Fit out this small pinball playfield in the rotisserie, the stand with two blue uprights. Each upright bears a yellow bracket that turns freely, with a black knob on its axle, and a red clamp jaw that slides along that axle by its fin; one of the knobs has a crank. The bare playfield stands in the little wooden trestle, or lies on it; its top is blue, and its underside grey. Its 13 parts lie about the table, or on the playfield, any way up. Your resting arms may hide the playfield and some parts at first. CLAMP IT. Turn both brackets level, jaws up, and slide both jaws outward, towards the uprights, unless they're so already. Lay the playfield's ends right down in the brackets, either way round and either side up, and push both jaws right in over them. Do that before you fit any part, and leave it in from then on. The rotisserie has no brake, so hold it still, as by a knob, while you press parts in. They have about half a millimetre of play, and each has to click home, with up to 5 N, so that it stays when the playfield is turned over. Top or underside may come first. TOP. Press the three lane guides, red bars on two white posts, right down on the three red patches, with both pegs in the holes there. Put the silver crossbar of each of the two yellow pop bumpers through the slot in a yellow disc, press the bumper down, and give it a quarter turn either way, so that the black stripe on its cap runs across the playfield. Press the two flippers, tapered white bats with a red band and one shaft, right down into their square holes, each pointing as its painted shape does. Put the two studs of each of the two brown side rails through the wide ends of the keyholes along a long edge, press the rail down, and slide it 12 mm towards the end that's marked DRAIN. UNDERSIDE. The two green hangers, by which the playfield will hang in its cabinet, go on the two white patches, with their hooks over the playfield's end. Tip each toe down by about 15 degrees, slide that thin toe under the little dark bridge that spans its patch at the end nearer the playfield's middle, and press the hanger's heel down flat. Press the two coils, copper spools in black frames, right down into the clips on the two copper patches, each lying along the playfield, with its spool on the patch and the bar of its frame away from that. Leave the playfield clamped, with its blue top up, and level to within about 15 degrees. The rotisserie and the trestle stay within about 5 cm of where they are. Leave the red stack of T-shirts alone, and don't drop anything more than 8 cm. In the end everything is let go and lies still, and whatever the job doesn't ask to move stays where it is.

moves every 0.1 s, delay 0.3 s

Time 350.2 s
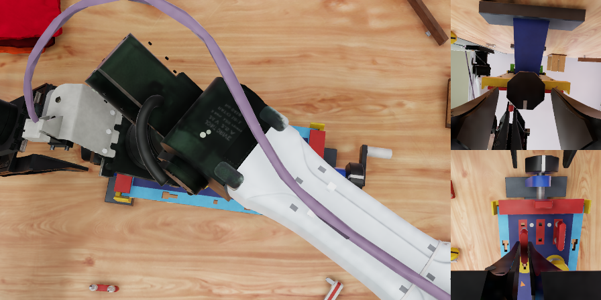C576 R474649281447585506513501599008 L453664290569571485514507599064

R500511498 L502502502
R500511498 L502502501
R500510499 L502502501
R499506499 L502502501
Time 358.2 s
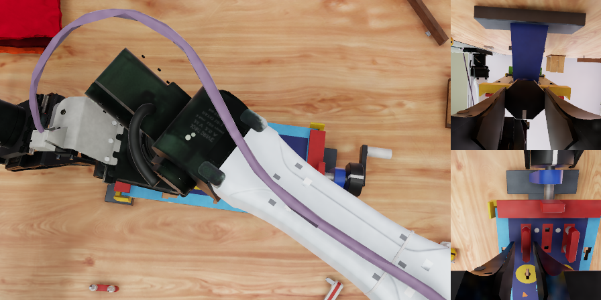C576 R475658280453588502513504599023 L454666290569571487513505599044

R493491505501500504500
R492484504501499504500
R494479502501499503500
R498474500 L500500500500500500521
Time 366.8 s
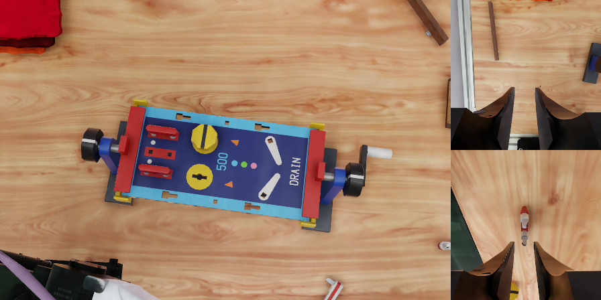C576 R456681242474596502506500600023 L404619287499577564600500502024

R500505500
R501505500
R501504500
R501504499
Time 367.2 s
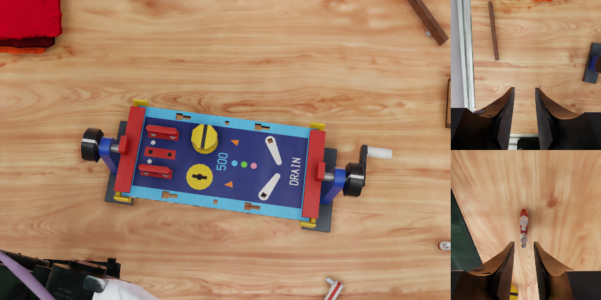C576 R455681242473596502506500600023 L404619287499577564600500502024

R501504499
R501504499
R502505500
R502505500
R502505500
R501505499
R500504500
R500504500
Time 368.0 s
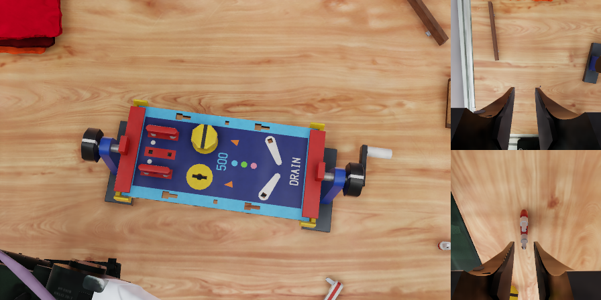C576 R456682242473596502506500600023 L404619287499577564600500502024

R499502500500500501476
R500502500500500501476
R499500500500500501485
R499500500500500501493
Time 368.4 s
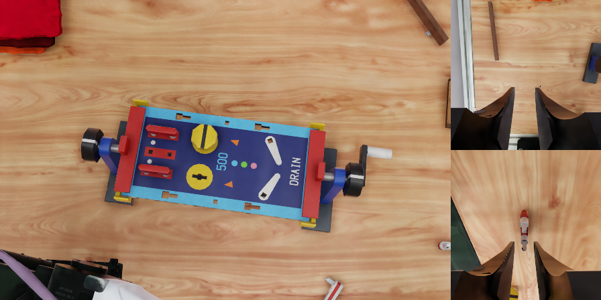C576 R456683242474596502506500600012 L404619287499577564600500502024

R499500500500500500493
R500500500500500500493
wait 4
R500486500 L512496495505506497500
R500473500 L525492489510512494500
R502459500500500503493 L535489485514517492500
R504445500501500506493 L540487484516519491500
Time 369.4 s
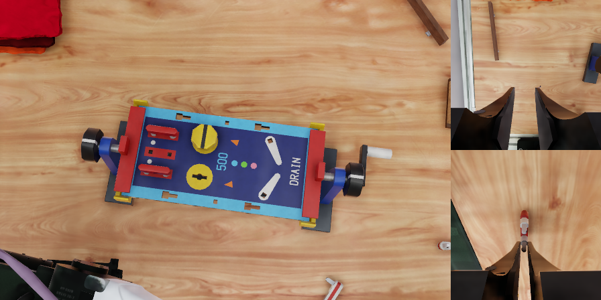C576 R456683242474596502506500600008 L405619287499576564600500501024

R505448500501500506493 L530489491514516494500
R512439501502499513493 L529492494514517493500
R518435502503499519493 L530494494514518493500
R517446502503499518493 L524497496511515494500
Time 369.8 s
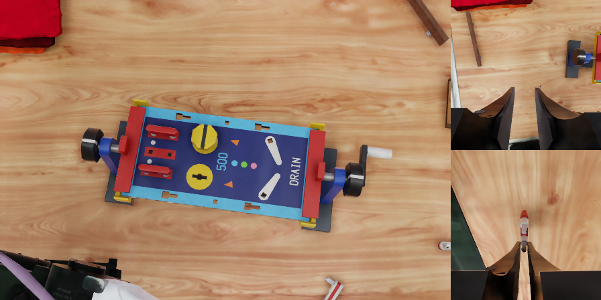C576 R457678242473596502506500600008 L416614280516566573599492486024

R510443505504498524493 L528492494513516494500
R503444507505497529493 L531489493515518493500
R511448504505496530493 L537491490517520491500
R512441505506496532493 L541489487518522491500
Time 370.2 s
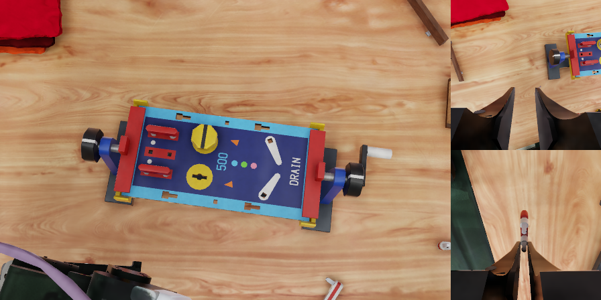C576 R464665242462592505507498600008 L424611277530557577595487472024

R507433506507495535493 L542486487519523490500
R504432506508495536493 L543484487519523490500
R506435505507494535493 L544485487518524489500
R508438504507494534493 L544486486517524489500
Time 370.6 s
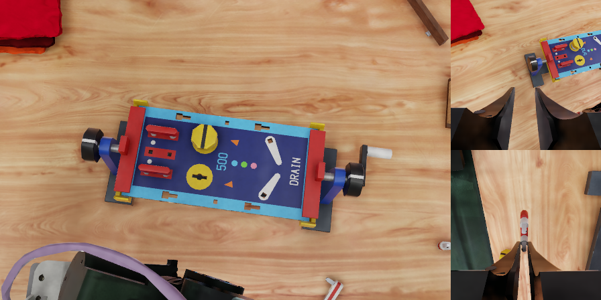C576 R473656242443582507507496600008 L435608272547541578588486455024

R510438504507494534493 L543484486516525490500
R511436503508494534493 L542484486515525490500
R512435502508494534493 L540485487513525491500
R512434501509494534493 L539486486513525492500
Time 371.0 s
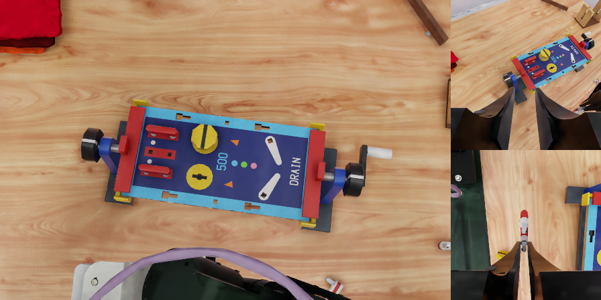C576 R480642244421560509507494600008 L450603266570520569572489431024

R513435500509493534493 L538485485513524493500
R515435499509493533493 L538485485513524493500
R516435498509493533493 L537486485512523493500
R518434497508493533493 L536486486512523493500
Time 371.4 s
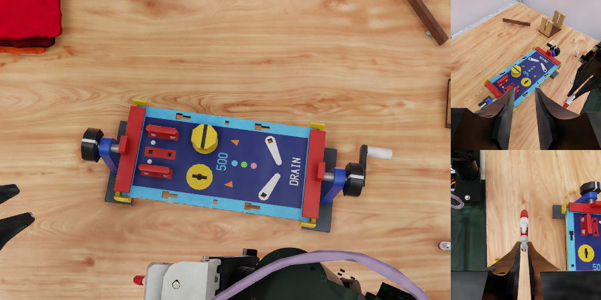C576 R486630246409539511508491599008 L461599261585509552553493415024

R519434495508493533493 L536486487512522493500
R520434495507493533493 L536488489511522493500
R520437493507493531492 L534491492510520494500
R518442493507493528492 L530493495509517494500
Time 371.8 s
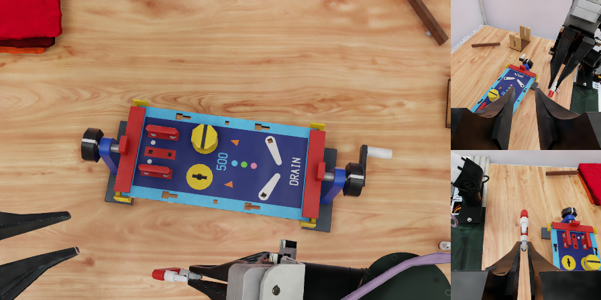C576 R492618248401512511509487599008 L473594253596498528528502404024

R516448492507493524492 L524495497508513495500
R511459491506494518493 L516498500505508496500
R510464491505495515492 L513499500504506497500
R510469492504496513492 L511501500503505498500
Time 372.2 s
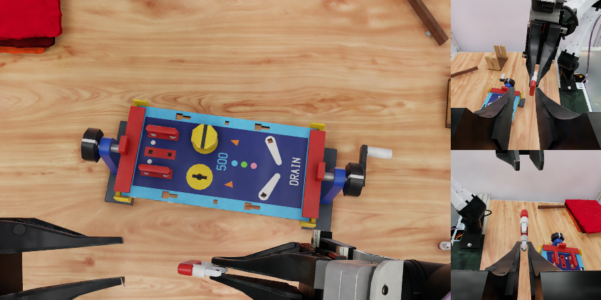C576 R498604249401485508510485598008 L483590249600491503504512401024

R511471495504497512493 L512502500502505498500
R511474496503498511492 L512503502501504498500
R509477495503497510492 L511503503501504498500
R508479495502498509492 L510503503501503499500
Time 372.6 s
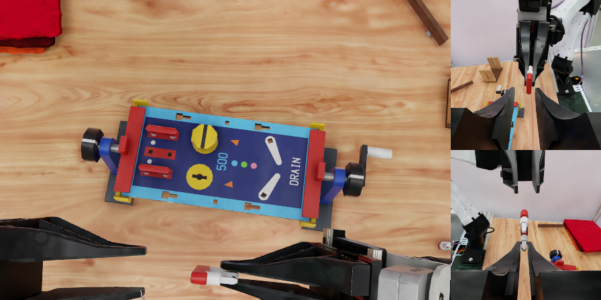C576 R500599248403475505509483598008 L486588247599489495497517401024

R508480496502498508492 L509503502501503499500
R508481497502498508492 L509502502501503499500
R507484498502499506492 L507501503
R505488498501499504492 L505501504
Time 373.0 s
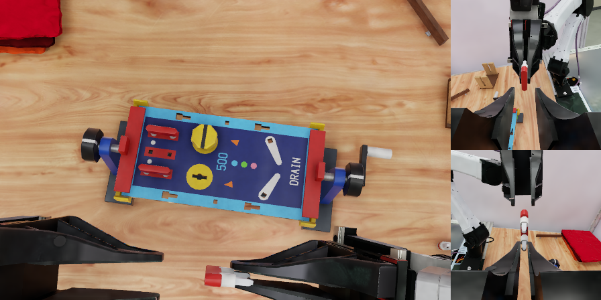C576 R502595247405468503509482598008 L489588246599488490492518402024

R502492498 L503501505
R502494499 L502501505
R502494499 L502501505
R502495499 L502501505
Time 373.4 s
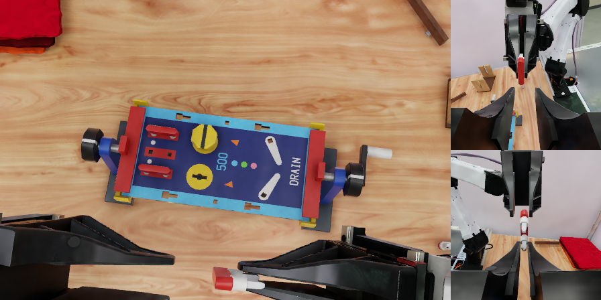C576 R503593247407464502509481598008 L490589246598488487489519402024

R501495500 L502501505
R501495500 L502502505
R501495499 L501501504
R501495499 L501501503
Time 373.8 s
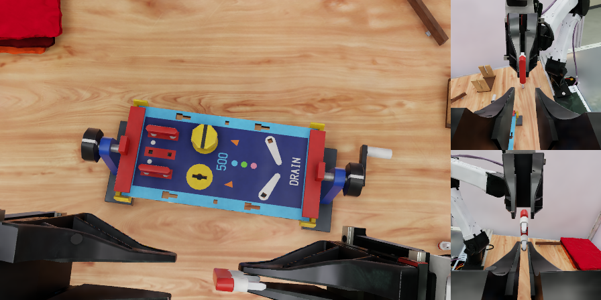C576 R503593247407464502509482598008 L490589246598488487489519402024

R501495499 L500501502
R501495499 L500501502
R500495500
R500496500
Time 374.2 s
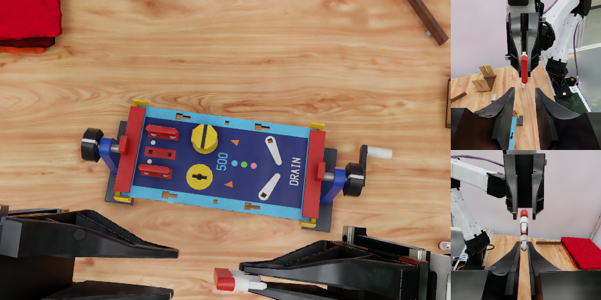C576 R504593247407464502509483598008 L491589247598488488490519402024

R500496500
R500496500
R500497500
hold
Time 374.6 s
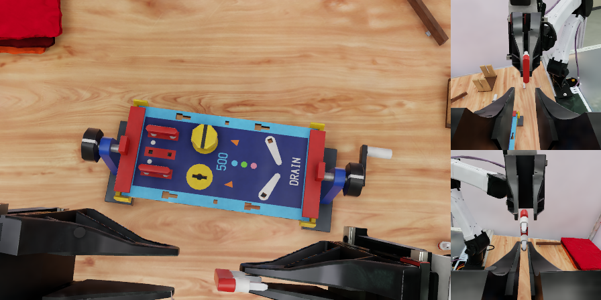C576 R504592247407464502509482598008 L491589247598487488491519402024

hold
hold
hold
hold
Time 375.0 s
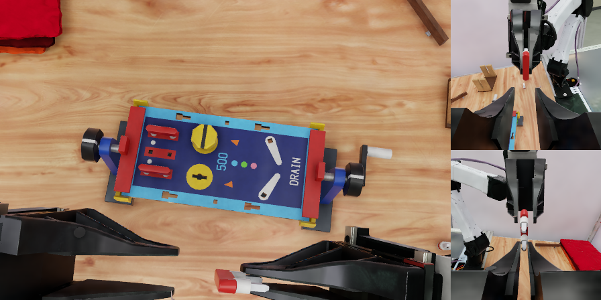C576 R504591247407463502509482598008 L491589247598487488491518402024

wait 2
L508499498
L514498497
L516497497
L516496501
L514494505502497500500
L512491504503497499500
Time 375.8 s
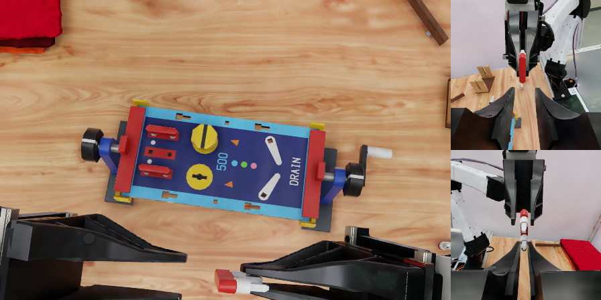C576 R504591247407463502509482598008 L494590245598487486488517402024

L508492503503498499500
L507492503503498499500
L508491502503498499500
L510490501503499499500
